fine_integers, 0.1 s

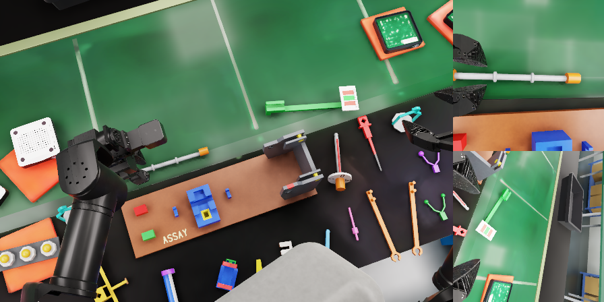R 377 -444 242, 76 32 -57, 37 -93 -4, 92. L 499 131 12, -1 -25 -97, -100 2 1, 27. Camera 153 38 1142, 28 -9 -96, -32 -95 0
37699,-44393,24228,-25715,-4615,-13415,9240,49902,13121,1205,20622,-20950,2567,2658

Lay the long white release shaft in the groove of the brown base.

37699,-44393,24228,-25715,-4615,-13415,9240,49800,12852,1011,20543,-20984,2587,2561
